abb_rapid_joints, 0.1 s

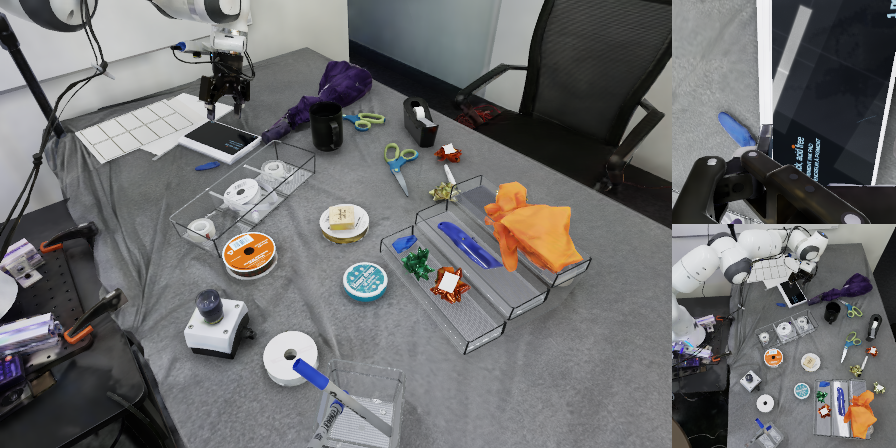R joints 19 61 12 -60 -9 98 99, 592 297 61, -36 -16 -92, 87 31 -39, 88. Camera 257 -722 612, 40 62 -67, 81 -58 -5
MoveAbsJ [19.1,61.4,11.9,-60.4,-9.5,97.9,99.1], vmax, fine, tool0;
g_MoveTo 87.9;

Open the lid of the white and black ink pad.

MoveAbsJ [19.1,64.9,12.2,-56.3,-8.8,98.9,98.6], vmax, fine, tool0;
g_MoveTo 88.4;
